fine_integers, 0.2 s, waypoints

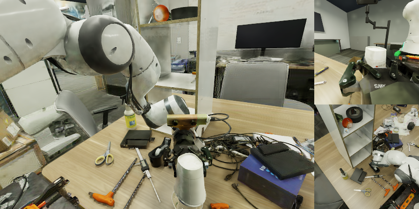R 402 -215 215, -85 -52 5, -52 85 0, 72. Camera 118 -332 563, 74 54 -41, 56 -83 -7
40246,-21478,21480,4177,-14819,4354,7159

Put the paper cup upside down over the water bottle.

40241,-21408,19848,4217,-15167,4216,7149
